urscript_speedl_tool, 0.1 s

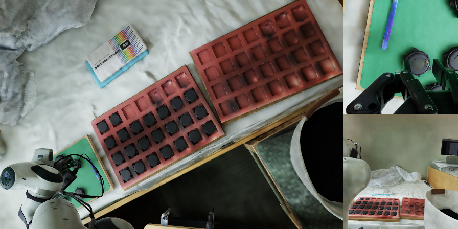R -662 1060 -125, 1 100 -2, -71 0 -70, 38. Camera 1137, -20 98 9, 98 20 0

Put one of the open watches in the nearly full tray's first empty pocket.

speedl(in_tool([0.002, 0.001, 0.056, 0.00, 0.00, 0.00]), a=5)
rq_move(77)
